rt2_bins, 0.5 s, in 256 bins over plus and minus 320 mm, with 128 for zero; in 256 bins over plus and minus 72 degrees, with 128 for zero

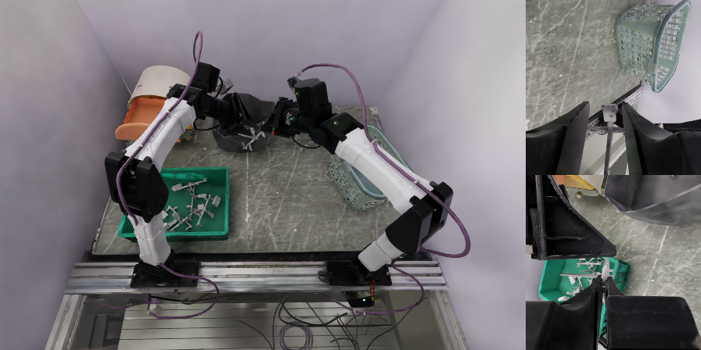R 369 0 299, 63 60 -50, 28 -77 -57, 5. L 402 46 257, 30 -71 -64, 8 -65 76, 37. Camera -125 37 852, 51 -4 -86, -1 -100 4

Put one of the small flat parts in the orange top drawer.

0 127 128 128 128 129 128 255 129 128 129 128 128 128 255
